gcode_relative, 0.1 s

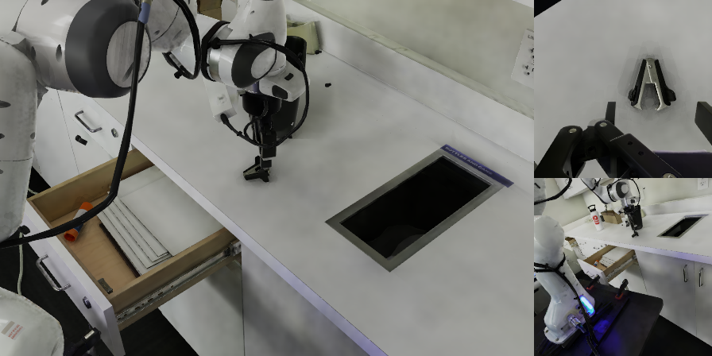R 673 55 62, 0 1 -100, 71 71 1, 74. Camera -142 -492 849, 63 41 -66, 55 -84 0

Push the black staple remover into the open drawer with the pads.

G91 G1 X0.1 Y-0.3 Z-0.4 A-0.1 B-0.1 C0.0 S74.0
